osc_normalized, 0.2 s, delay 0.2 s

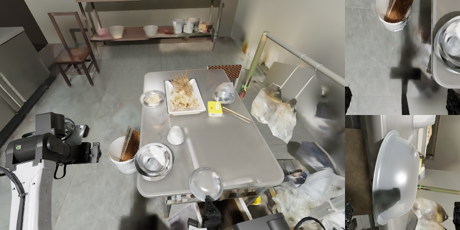R 143 -102 45, 98 1 -21, 21 1 98, 94. L 275 353 315, 46 -1 -89, 1 -100 2, 94. Camera -50 48 838, 69 -3 -72, -6 -100 -2

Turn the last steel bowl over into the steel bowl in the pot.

[0.092, -0.014, -0.010, 0.018, 0.002, -0.119, -1.00, 0.000, 0.000, 0.000, 0.000, 0.000, 0.000, -1.00]
